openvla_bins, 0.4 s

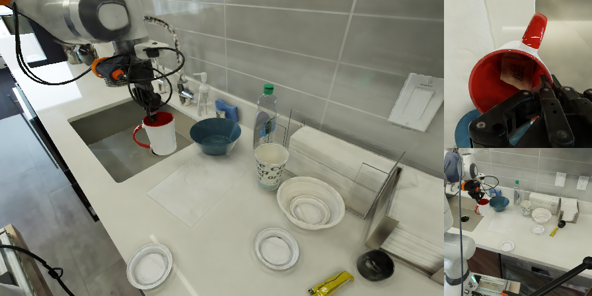R -209 -91 681, 8 83 55, -68 -36 64, 6. Camera 497, -4 -79 -62

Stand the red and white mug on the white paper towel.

150 152 108 128 127 129 1
